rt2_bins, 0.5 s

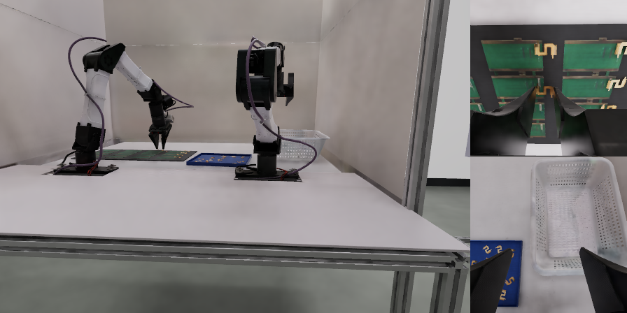R 233 -332 236, 90 -7 -43, -8 -100 0, 94. L 353 170 40, 41 0 -91, -2 -100 -1, 27. Camera -890 -273 226, 98 8 -18, 8 -100 0

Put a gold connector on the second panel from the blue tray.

0 128 128 128 128 128 128 2 128 128 122 128 128 128 201
